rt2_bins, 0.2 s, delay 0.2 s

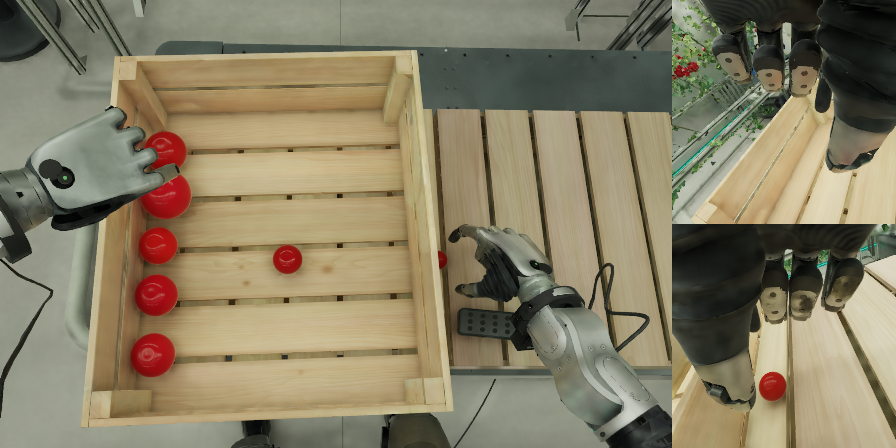R 252 -220 357, 3 43 -90, -99 11 2, 53, tips -10 -71 137, -12 -143 139, 3 -89 86, 15 -87 85, 32 -94 83. L 344 119 519, 24 -3 -97, 40 -91 13, 41, tips -2 75 135, -2 131 137, 9 87 86, 22 90 85, 38 96 78. Camera 138 -24 986, 29 -7 -95, -15 -99 3

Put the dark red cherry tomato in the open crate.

0 127 129 123 128 128 128 114 128 128 128 128 128 128 128 128 128 128 128 128 128 128 128 128 128 128 128 128 128 133 128 128 128 128 128 128 128 128 128 128 128 128 128 128 128
